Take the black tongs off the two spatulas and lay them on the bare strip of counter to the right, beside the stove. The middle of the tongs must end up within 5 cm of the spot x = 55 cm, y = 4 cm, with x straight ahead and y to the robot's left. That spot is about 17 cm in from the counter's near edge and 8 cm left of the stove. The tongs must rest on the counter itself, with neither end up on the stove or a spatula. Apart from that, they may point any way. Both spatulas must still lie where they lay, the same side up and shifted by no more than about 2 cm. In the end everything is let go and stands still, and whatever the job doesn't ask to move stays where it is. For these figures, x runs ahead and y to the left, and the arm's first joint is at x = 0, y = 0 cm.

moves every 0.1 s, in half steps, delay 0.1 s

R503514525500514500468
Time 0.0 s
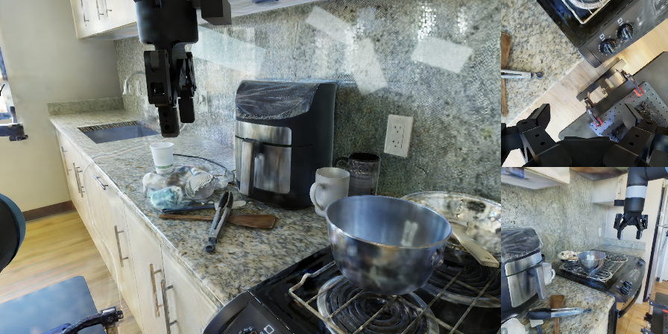C519 R474525357503600500494501400085

R505528547500530500468
R507552587501554502468
R507568611501570502484
R506584626501580504500
R507586623501580502500
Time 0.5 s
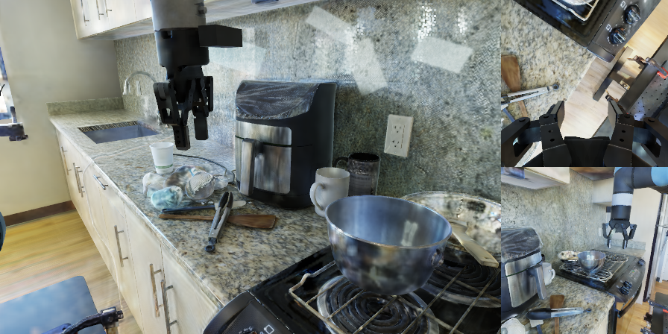C519 R476534374503600500459502409052

R506590619501578504500
R506592619501578502500
R506596615501580504500
R507598612501580502500
R507606606501580504500
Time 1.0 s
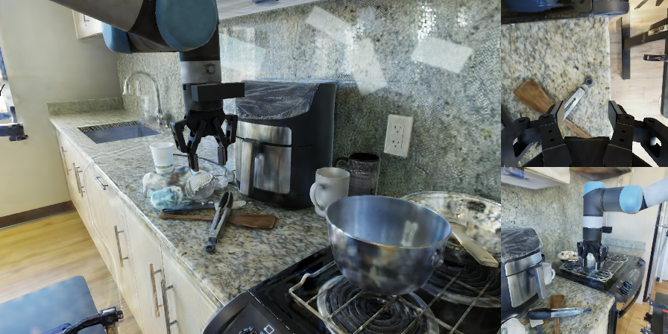C519 R478554401502600500412502452053

R506610602499578503500
R503604584499570503500
R502596568501562502500
R501574542501540502500
R500560530501522502500
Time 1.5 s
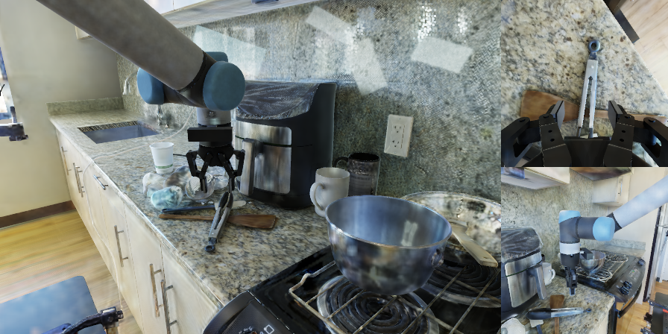C519 R480577421501600500400501507053

R499532513498506501500
R496516506
R496504500
R496504500
R497504497
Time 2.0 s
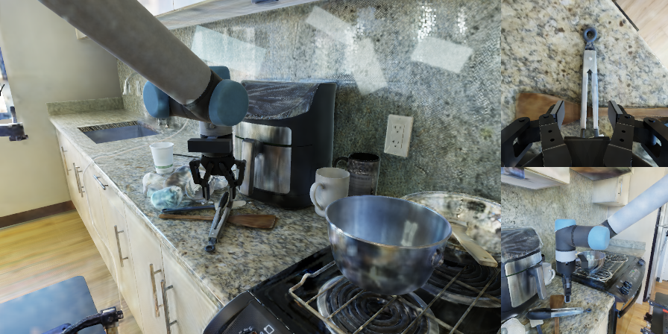C519 R480582424500600500401500513053

R497504497
R497504499
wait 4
R497520503
R495540508
R495562508
R496572506
R498566501
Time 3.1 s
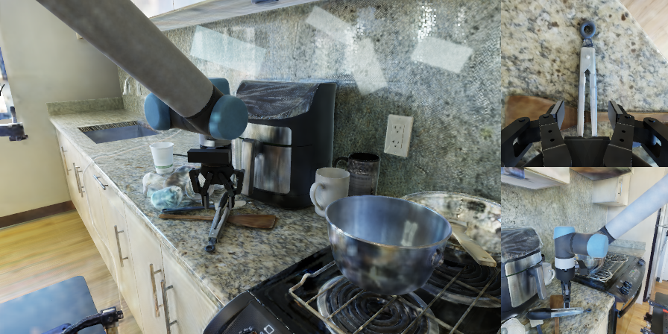C519 R479590425500600500401500513053

R498554501
R497534499
R497524499
R499512498
R500508500
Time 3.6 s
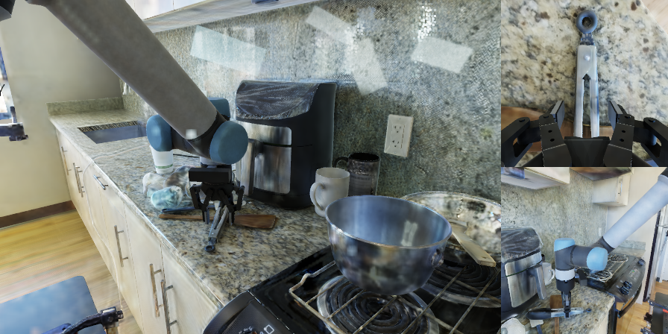C519 R479600425500600500401500513053

R500504500500500500460
R500500500500500500460
R500498500500500500460
R500496500500500500463
R500496500502500499478
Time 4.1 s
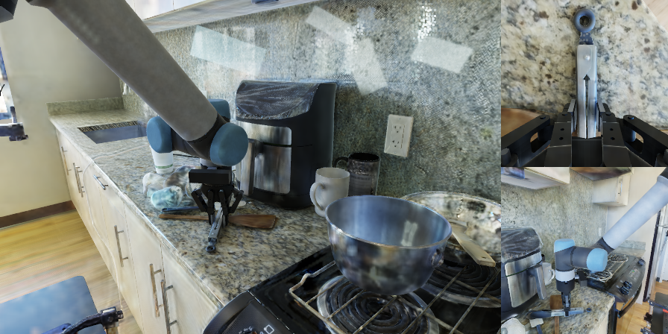C519 R479600425500600499401500513022

R500496500502500499478
R501496502500500500478
R503496501
hold
hold
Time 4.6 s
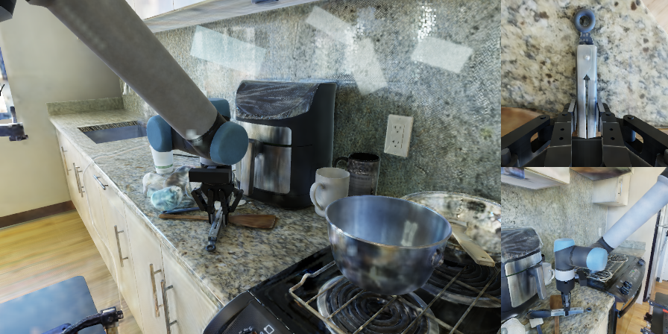C519 R479600425500600499401500513022

hold
hold
R499484496
R497470492
R492460467
R487460443
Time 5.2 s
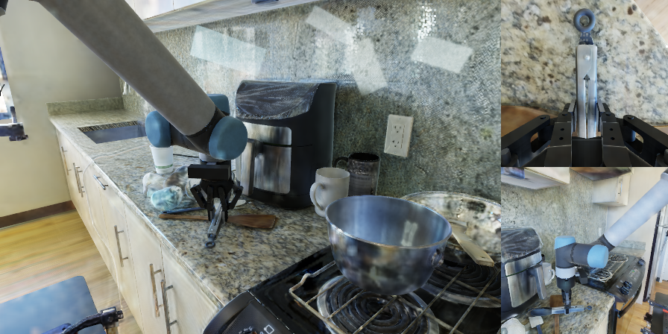C519 R478597425500600499401500513022

R487472435
R490484444
R495496468
R497498486
hold
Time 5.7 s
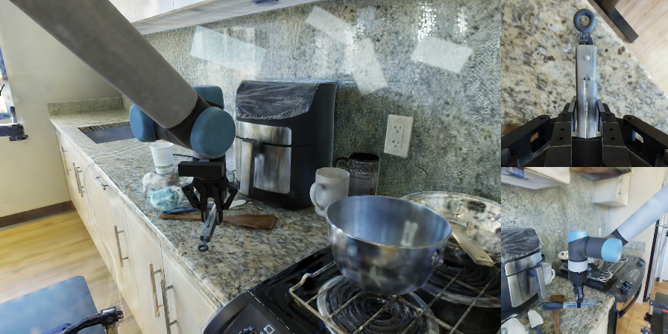C519 R476592413500600500401500513022

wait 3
R502498478
R507496457
R529492423502510499490
R547490408502522499490
R576496412500548500490
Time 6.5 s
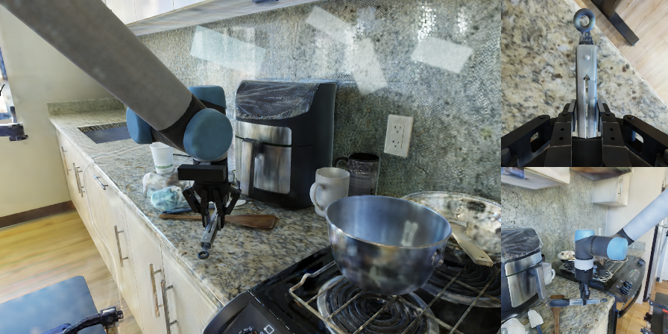C519 R479591404500600500401500516022

R593502429500566500490
R597516458500572500490
R589526476500564500490
R567536497500546500490
R548540504500530500490
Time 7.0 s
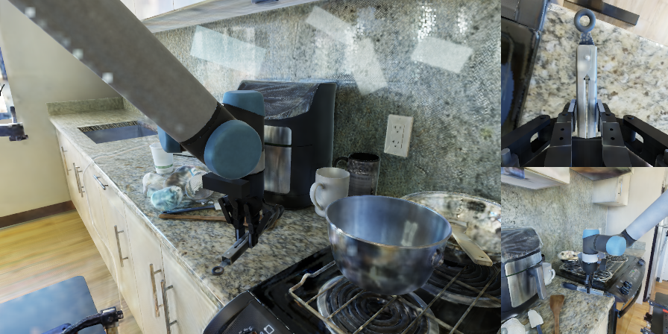C519 R498593392500600500420500560022

R523534504500514500490
R511528502
R504518500
R502516499
R500510500
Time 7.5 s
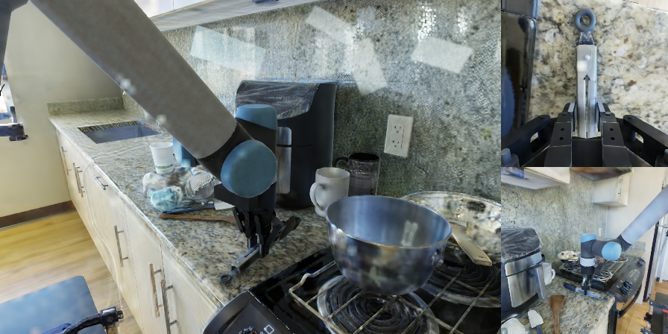C519 R503599392500600500426500567022

R500506500
hold
hold
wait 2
R502502499500500500531
R500500500500500500531
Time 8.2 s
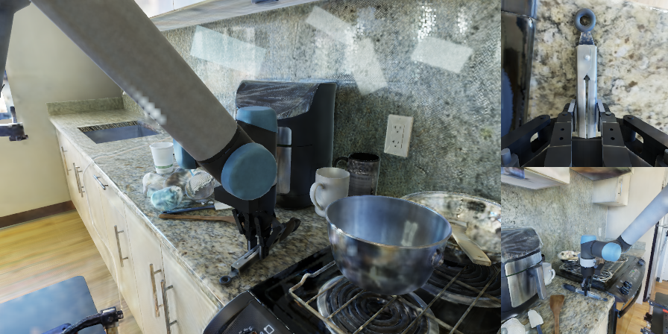C519 R503600392500600500426500567022

R500498500500500500531
R500496500500500500523
R500478500500500500510
R502458499
R502428499
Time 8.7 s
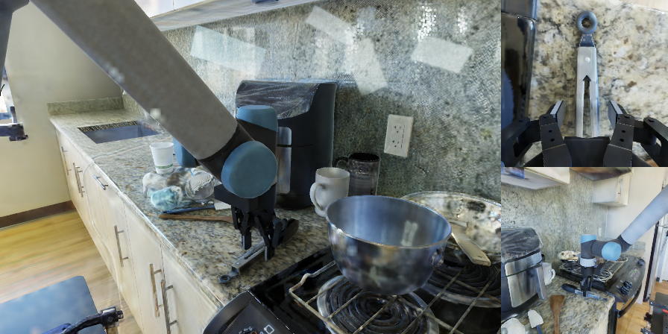C519 R502598392500600500426500567053

R503410501
R503408501
R503416501
R500440500
R500454500
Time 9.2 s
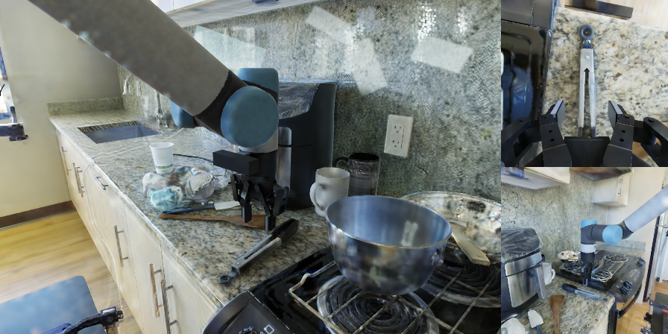C519 R503582392500600500426500568052

R500476500
R503486501
R501496502
R501496502
hold
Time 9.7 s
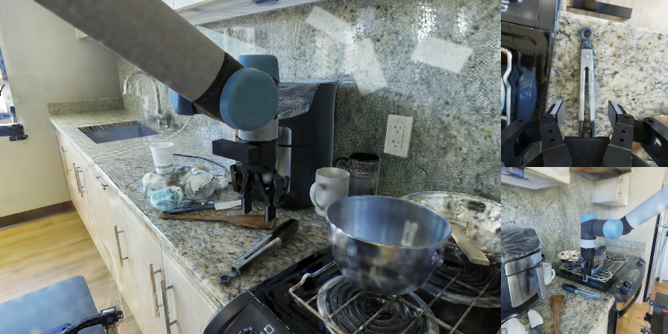C519 R503577392500600500426500568052

hold
hold
hold
hold
hold
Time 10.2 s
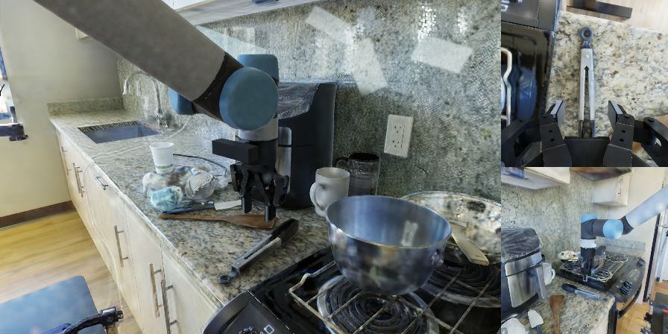C519 R503577392500600500426500568052

hold
hold
hold
hold
hold
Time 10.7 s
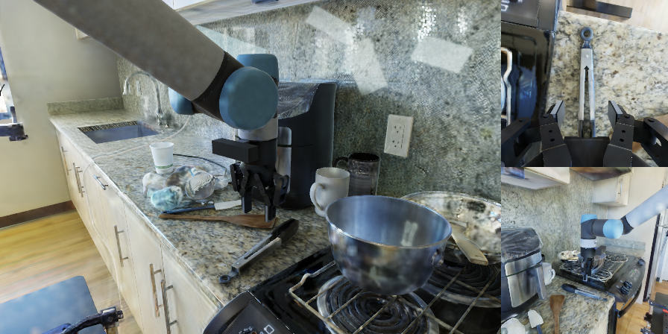C519 R503577392500600500426500568052

done
